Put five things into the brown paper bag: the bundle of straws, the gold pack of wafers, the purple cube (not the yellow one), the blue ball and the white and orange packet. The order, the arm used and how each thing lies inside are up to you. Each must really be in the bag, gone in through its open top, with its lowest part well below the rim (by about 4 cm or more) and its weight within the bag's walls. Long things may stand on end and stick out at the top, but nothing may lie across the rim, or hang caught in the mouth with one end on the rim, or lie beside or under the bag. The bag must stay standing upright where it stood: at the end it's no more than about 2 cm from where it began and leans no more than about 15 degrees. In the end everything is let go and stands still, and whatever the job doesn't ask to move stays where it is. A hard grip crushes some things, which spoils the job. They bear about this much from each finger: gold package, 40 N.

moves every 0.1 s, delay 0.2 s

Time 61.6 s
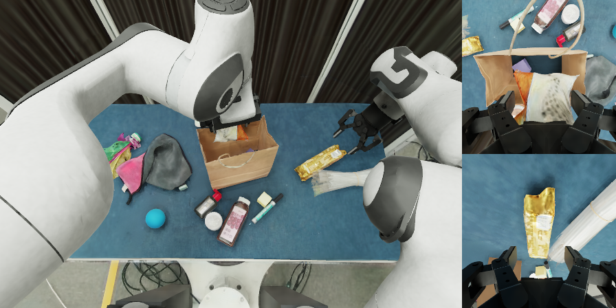C567 R589698338450581470552500414062e572590264 L498646327500600499403500477071e438560226

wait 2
L501515501
L501530502
L501530502
L501538502
L501542502
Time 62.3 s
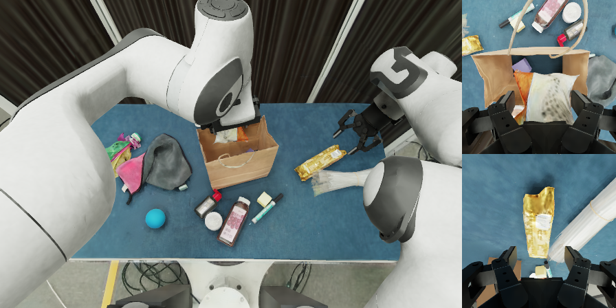C567 R589698339450581470551500414062e572590264 L498652327500600500403500477071e438561227

L502546502
L501536502
L501537502
L501539502
L501544502
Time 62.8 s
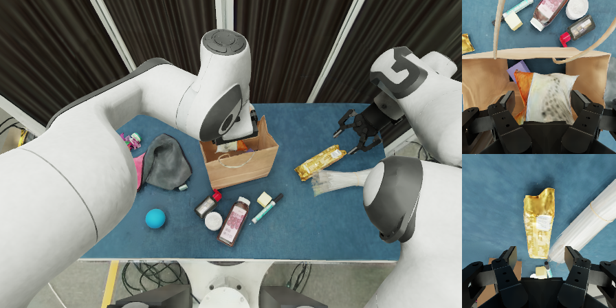C567 R589698339450582470551500414062e572590264 L498666327500600499403500477071e440562231

L501535501
L501538501
L501540502
L501542502
L501534502
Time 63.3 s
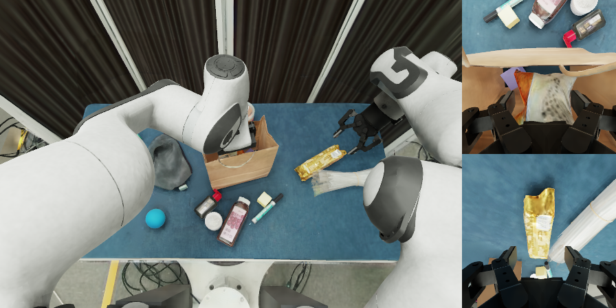C567 R589698339451582470551500414062e572590264 L498679327501600499403500477071e442565235

L501532502
L501528502
L501525502
L501523502
L501518502
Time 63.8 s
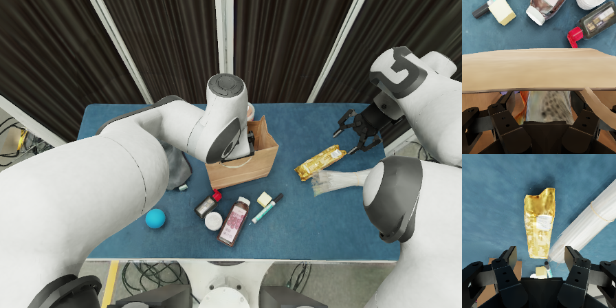C567 R589698339451582470551500414062e572590264 L498691327501600499403500477071e445567240

L501515502
L502513502
L501513502
L501513502
L501514502
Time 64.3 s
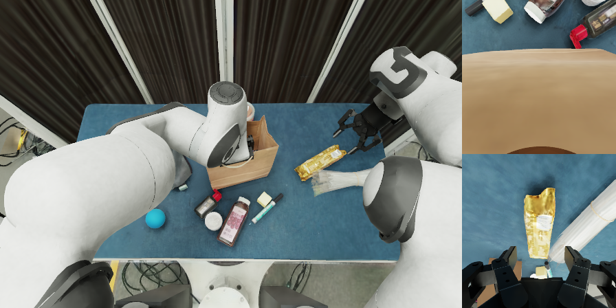C567 R589698339451582470551500414062e572590264 L498696327501600499403501477071e446569243

L501513502
L501510502
L501507502
L501505502
L501504502
